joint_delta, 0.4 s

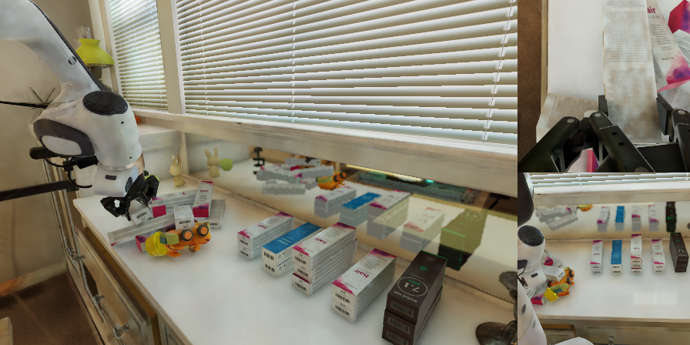R joints 37 4 -3 -145 81 164 45, 433 281 79, 21 48 -85, 97 1 25, 46. Camera 215 -469 388, 63 72 -28, 75 -66 -2

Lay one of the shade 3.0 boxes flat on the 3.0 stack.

R490407486454301484680460
